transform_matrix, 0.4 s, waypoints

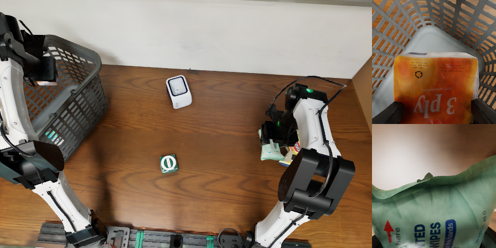R 328 -311 131, -9 10 -99, -1 -100 -10, 59. L 443 432 301, 48 18 -86, 17 -98 -10, 46. Camera 1 -30 847, 48 2 -88, 7 -100 1
right matrix: 0.996 -0.011 -0.089 0.328 -0.002 -0.995 0.098 -0.311 -0.090 -0.098 -0.991 0.131; gripper: 0.059
left matrix: 0.858 0.175 0.482 0.443 0.100 -0.979 0.177 0.432 0.503 -0.104 -0.858 0.301; gripper: 0.046

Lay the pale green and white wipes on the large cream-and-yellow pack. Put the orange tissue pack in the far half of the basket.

right matrix: 0.995 -0.011 -0.098 0.343 0.003 -0.990 0.140 -0.392 -0.099 -0.140 -0.985 0.128; gripper: 0.048
left matrix: 0.908 -0.109 0.404 0.465 -0.134 -0.990 0.033 0.470 0.396 -0.084 -0.914 0.182; gripper: 0.035
